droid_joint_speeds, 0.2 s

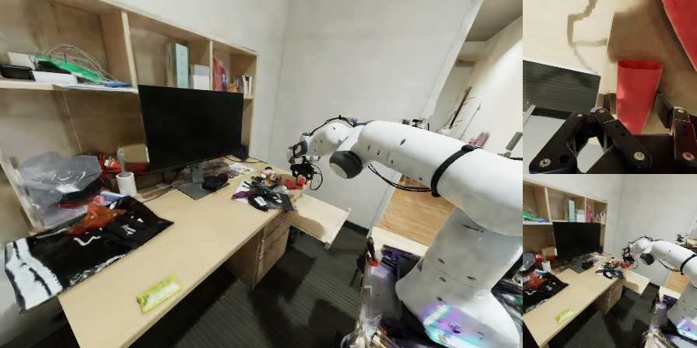R joints -23 84 -42 -50 40 133 29, 567 -593 13, 2 -25 -97, 99 15 -2, 57. Camera 233 505 549, 46 -78 -42, -83 -55 11

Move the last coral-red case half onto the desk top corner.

[0.31, -0.53, -0.06, -0.69, -0.01, 0.02, -0.14, 0.09]
